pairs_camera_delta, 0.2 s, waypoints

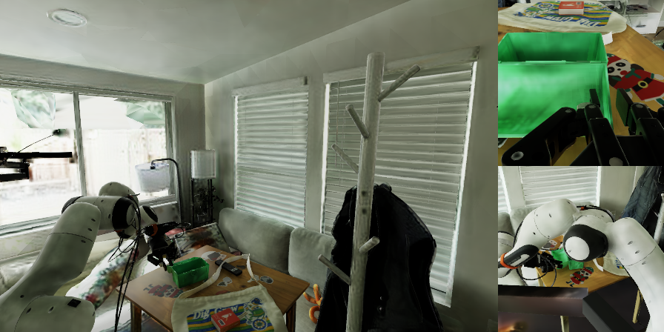R -344 429 1102, 55 45 -70, -81 7 -59, 24. Camera 609, 0 -99 -13

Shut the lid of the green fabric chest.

position x=+0 y=+0 z=+0 grip=-24
